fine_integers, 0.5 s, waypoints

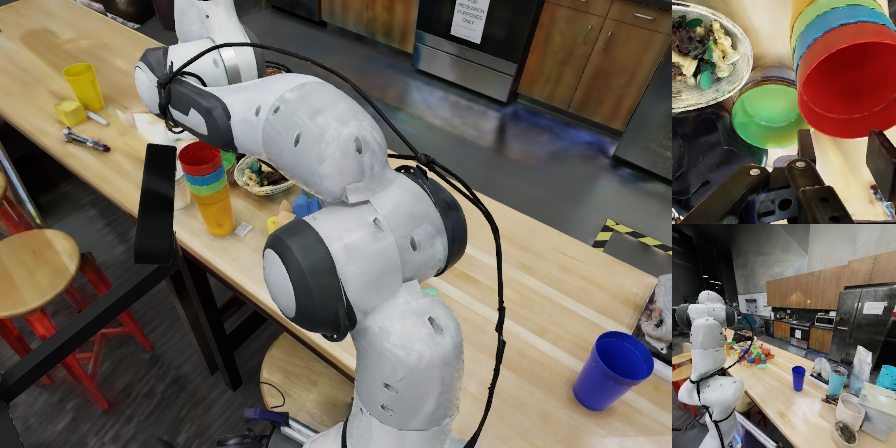R 412 578 292, 16 33 -93, -84 53 4, 35. Camera -196 -18 871, 61 31 -73, 44 -90 -1
41215,57800,29222,-13476,24706,3101,3465

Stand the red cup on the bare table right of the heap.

43011,57908,23516,-13437,24666,3128,3490
